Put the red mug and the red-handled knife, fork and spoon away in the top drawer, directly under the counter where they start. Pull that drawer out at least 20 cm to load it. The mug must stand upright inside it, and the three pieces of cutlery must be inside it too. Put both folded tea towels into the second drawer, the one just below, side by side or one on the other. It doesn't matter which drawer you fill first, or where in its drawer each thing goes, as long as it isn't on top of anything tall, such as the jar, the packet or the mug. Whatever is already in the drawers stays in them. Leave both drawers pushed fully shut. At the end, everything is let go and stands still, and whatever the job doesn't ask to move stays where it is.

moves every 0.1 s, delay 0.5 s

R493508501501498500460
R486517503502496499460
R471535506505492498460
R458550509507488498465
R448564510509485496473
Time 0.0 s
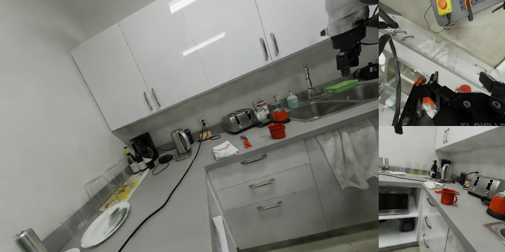C508 R666531376517597520410523464084e699462250

R443571511510484495482
R440574512511484495490
R439575512511484495500
R438575513510484494500
R438576514510484494500
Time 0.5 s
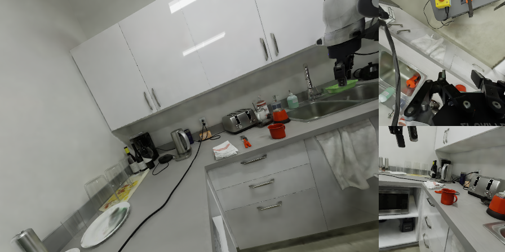C508 R659541377516596524413525458051e698461253

R438577516509484494500
R437578517508485495500
R433578519508485496500
R429578521508486497500
R428579524508486496500
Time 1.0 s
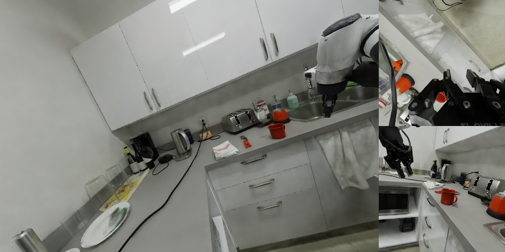C508 R635570380517589543428541444037e685456272

R429580527508487494500
R429581530509487493500
R429582532510487493500
R432583536511487492500
R436583541512487491500
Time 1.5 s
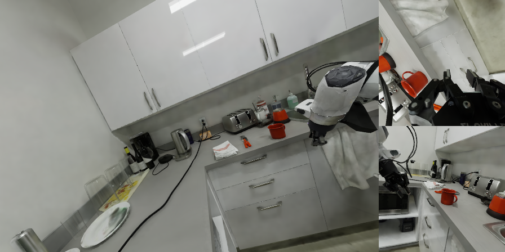C508 R618594383515581556445554436037e669457299

R442583547512488491500
R446582552513488490500
R450579557513488489500
R452577561513487488500
R457567559512488488500
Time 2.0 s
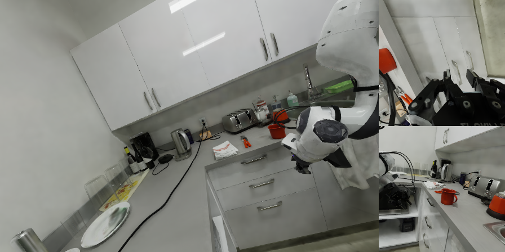C508 R596621391512573567464566434037e652477330

R462559556511489489500
R469544546510492491500
R474532538508493493500
R480517526507495495500
R485506518505496497500
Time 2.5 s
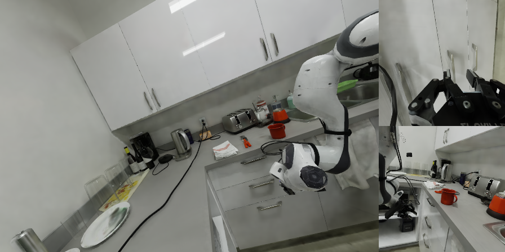C508 R579649406509563577482578440037e635507343

R489499512504497498500
R492495509504498498500
R494495508503498498500
R495495507503498498500
R496496505503498498500
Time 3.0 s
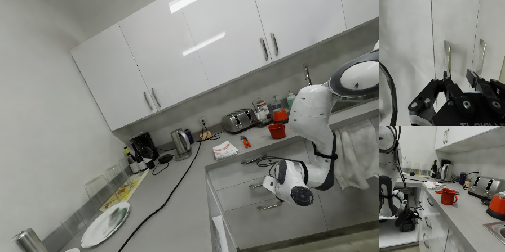C508 R572665418508556582493583444037e629529345

R498498503
hold
hold
hold
hold
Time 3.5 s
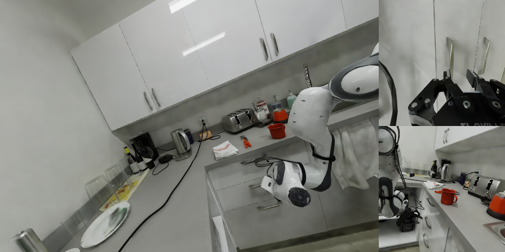C508 R570664420508555583495584446037e628531344

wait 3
R500505509
R499509517
R498515527
R497521533
R498524531
R498523527497500501500
R498521522496500502500
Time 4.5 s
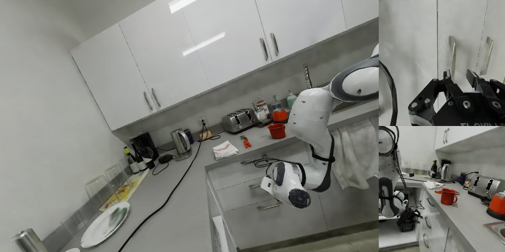C508 R570664422508552585496585448037e628534344

R497519519496499502500
R497514512497499502500
R498511508497499502500
R498508503497499502500
R497506501497499502500
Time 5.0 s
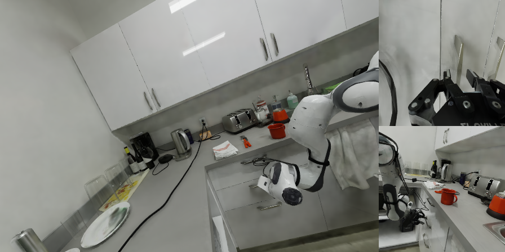C508 R570668432509551586497586449037e629541344

R497505501497499501500
R497504501497499501500
R499504501497500501500
R501503501
R502502500
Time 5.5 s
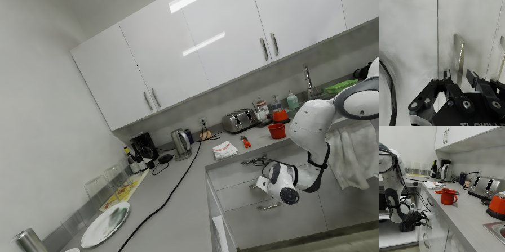C508 R570671435508551586496586449037e630547345

R501501499
R500501498
R500500498
R500500498
hold
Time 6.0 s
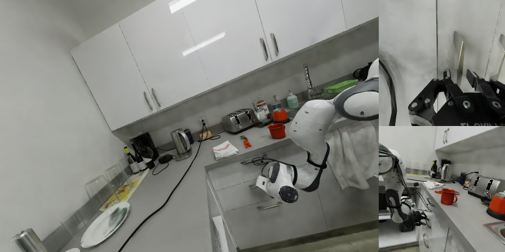C508 R569672436507553585496585447037e630547345

hold
hold
hold
hold
hold
R501499500501500500462
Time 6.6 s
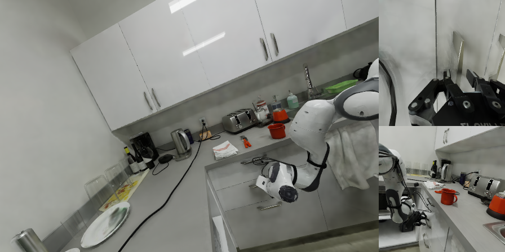C508 R569672436507553584496585447037e630548345

R500499500501500500462
R500499500501500500464
R500499500501500500473
R500499500501500500482
R500500499500500500486
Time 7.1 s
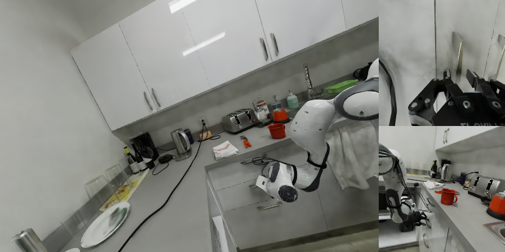C508 R569673436507554584496584446036e630548345

R500500499500500500486
R499500489500500500486
R499500479
R497500456
R495500433
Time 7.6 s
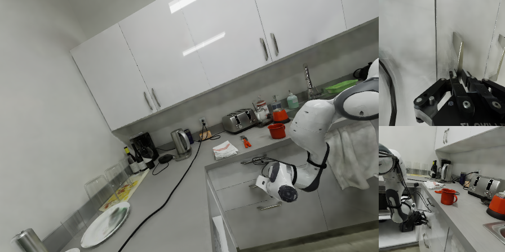C508 R569672436507554584496584447014e630547345

R493500412
R492500397
R491500390
R491500387498498502490
R491500388497498502490
R491500391497498502490
R492500394497498502490
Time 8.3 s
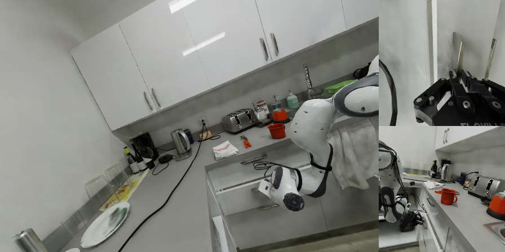C508 R568672421510551585496586449014e626542342

R492500398497498502490
R493500408498498502490
R494499418498498502490
R495499436498499503490
R497499451498499503490
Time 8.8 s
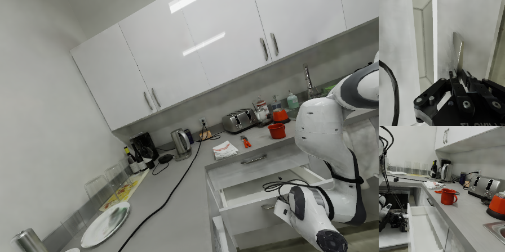C508 R565672386510551585497586449014e617534332

R498499471498499503490
R500499486499500503490
R500499494
R501499497
R501499497
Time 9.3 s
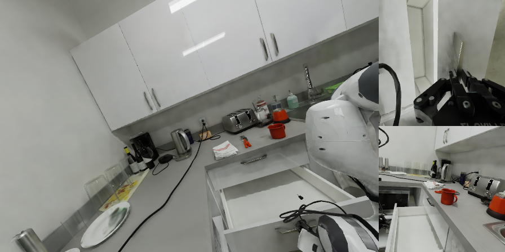C508 R563672360509552585498586448014e611532324

R501499497
R501499497
R501499497
R501499497
R501499497
R501499498
hold
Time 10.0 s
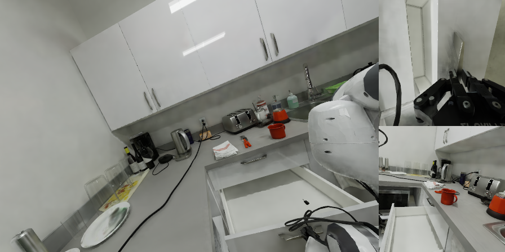C508 R563672356508552585497585448014e610532321

hold
hold
hold
hold
hold
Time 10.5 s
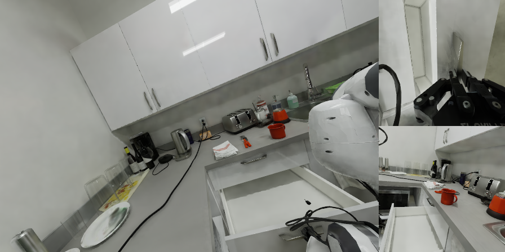C508 R562672355507553585495585447014e610531321

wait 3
R500493493500500499540
R500488484500500499540
R499469478499499499540
R494452476498498500533
R492429488496497501525
R492412501495497502516
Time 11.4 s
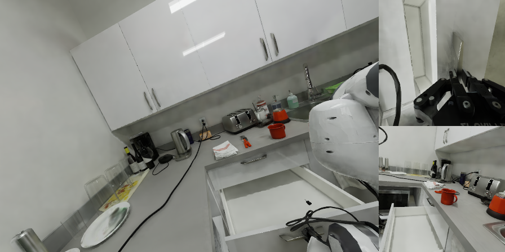C508 R562672355507553584495585447014e610530320

R492403517493496501508
R493402528490495501500
R492406542489495500500
R490411550489494500500
R487419558490494500500
